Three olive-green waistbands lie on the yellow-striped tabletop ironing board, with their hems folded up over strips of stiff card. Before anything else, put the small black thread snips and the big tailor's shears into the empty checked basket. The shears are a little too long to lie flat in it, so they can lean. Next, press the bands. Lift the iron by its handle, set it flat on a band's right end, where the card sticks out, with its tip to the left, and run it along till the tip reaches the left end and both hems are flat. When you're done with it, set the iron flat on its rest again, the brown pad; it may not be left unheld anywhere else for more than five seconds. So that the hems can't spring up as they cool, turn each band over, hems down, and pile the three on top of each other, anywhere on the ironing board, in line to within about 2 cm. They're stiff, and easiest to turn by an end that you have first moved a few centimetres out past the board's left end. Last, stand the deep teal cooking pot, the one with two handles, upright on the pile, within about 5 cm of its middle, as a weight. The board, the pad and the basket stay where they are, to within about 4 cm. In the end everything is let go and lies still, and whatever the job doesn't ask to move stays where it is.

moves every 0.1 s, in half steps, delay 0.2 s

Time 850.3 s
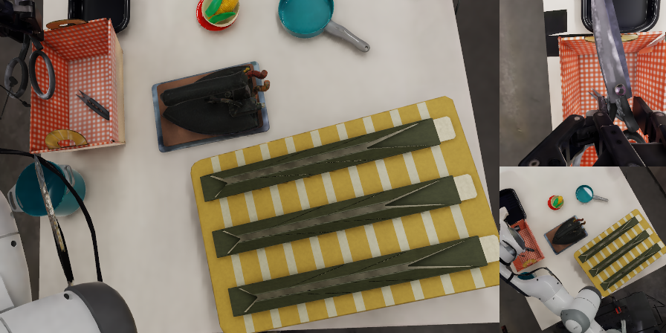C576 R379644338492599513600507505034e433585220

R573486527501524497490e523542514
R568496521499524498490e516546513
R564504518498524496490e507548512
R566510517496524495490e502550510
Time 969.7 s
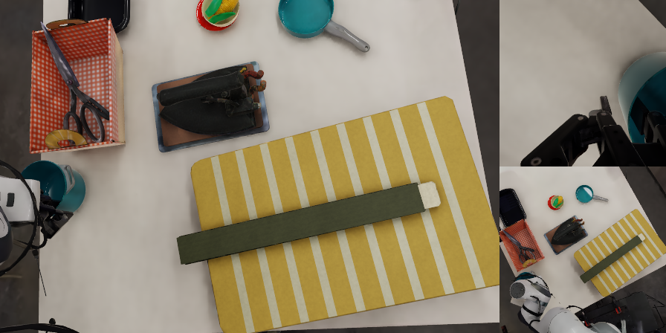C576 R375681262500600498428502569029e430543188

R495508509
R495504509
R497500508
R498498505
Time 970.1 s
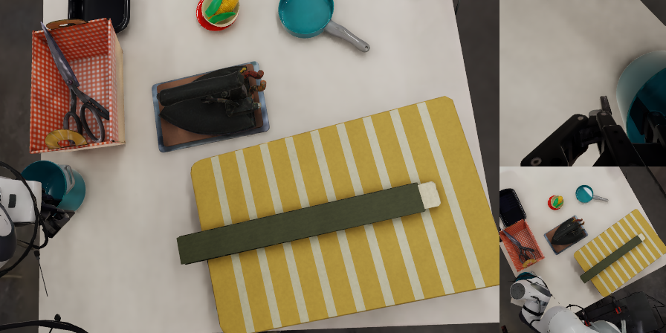C576 R374682263501600499429501570029e430544190

hold
hold
hold
R503500497
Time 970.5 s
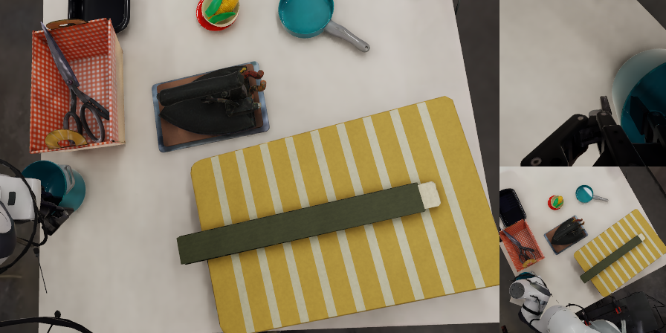C576 R374682264500600500429500570029e430544190

R503500497
hold
R503500497
R503500497
R503500497
R503500497500498500472
R503500497500498500472
R503500497500498500476
R503500497500498500486
R503500497
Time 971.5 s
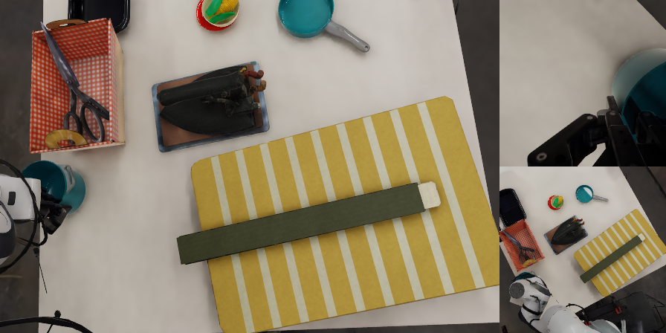C576 R374682264500600500429500570010e430544190

R503502497
R503502497
R503502497
R502502495
R502502495
R502502495
R502478495
R502456495
R502414495
R502378495
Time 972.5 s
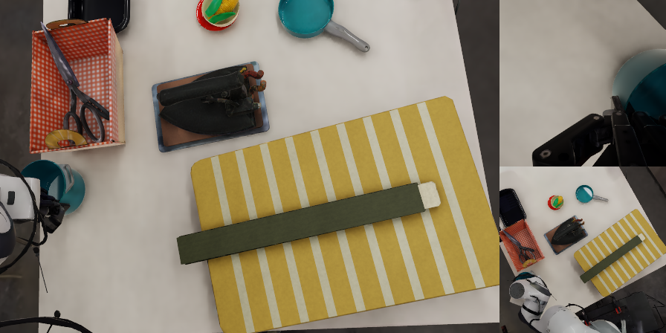C576 R374682264500600500428500570005e430543189

R498348496
R495332498
R493328499
R489330500
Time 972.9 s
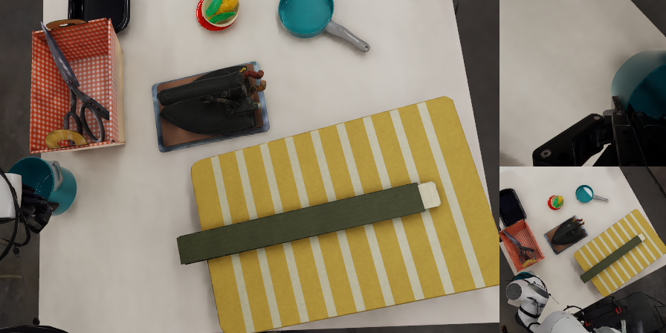C576 R375669264502600500428501569004e431539183

R487376501
R487420501
R486460502498502505497
R486480504498504505497
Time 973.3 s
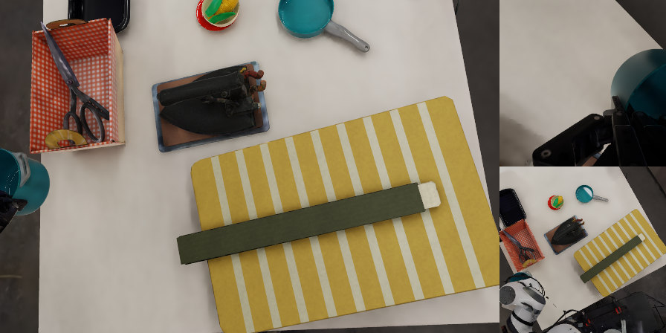C576 R376649264502600501428501569004e433533172

R485484505498504505497
R485484505498504505497
R485484506498502505497
R487486506
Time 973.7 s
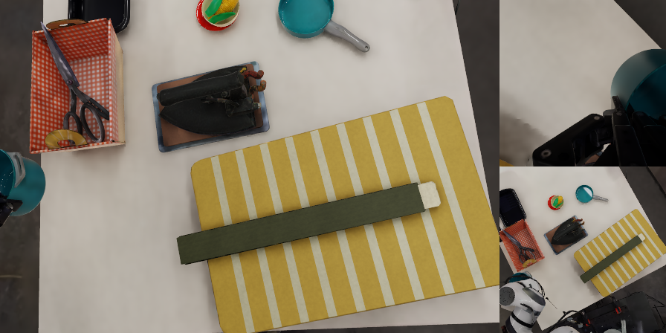C576 R376647263502600501428501570004e434533170

R492490506
R497496503
hold
hold
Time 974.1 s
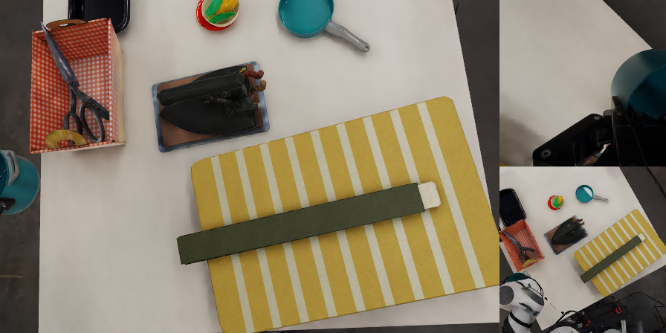C576 R374645264500600500429500570004e434533170

hold
hold
hold
hold
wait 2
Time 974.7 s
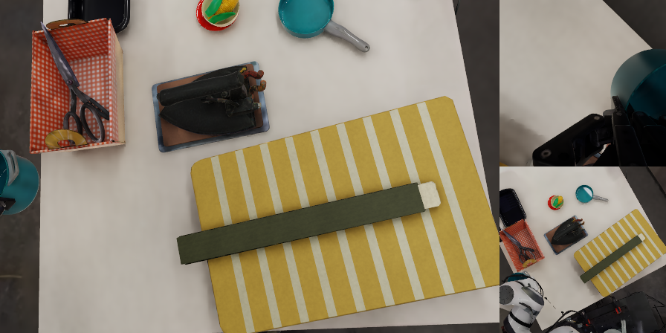C576 R374645264500600500429500570004e434533170

hold
R527492497
R556486493500502500497
R571482489502504499497
R592478480
R603476471504506498497
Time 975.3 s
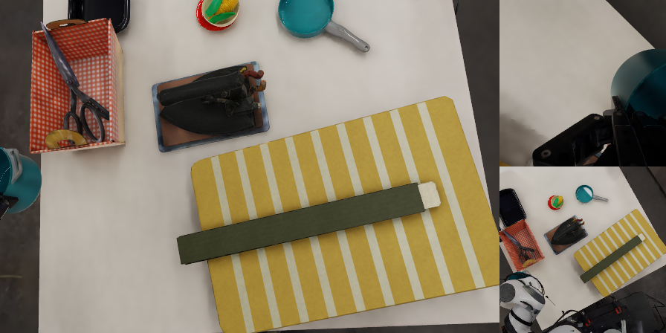C576 R377645265499600499429500570004e434532170

R609476464504506498497
R587480464504504498497
R587482464504504498497
R591486463504504498497
